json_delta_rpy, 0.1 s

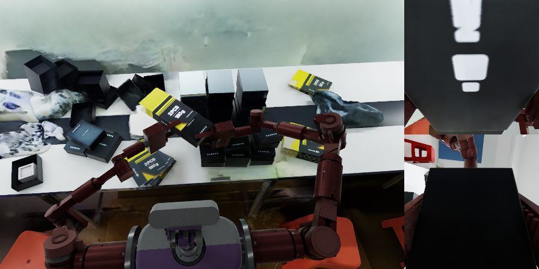R 478 -45 303, -20 98 9, -9 -11 99, 53. L 548 45 319, 54 -84 -4, -10 -11 99, 59. Camera -121 -29 1202, 57 -4 -82, -7 -100 0

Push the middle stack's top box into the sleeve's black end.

{"right": {"position": {"x": 8.5, "y": 10.6, "z": 2.3}, "rotation": {"roll": 0.0, "pitch": -0.2, "yaw": -0.2}, "grip": 0.14}, "left": {"grip": 0.60}}
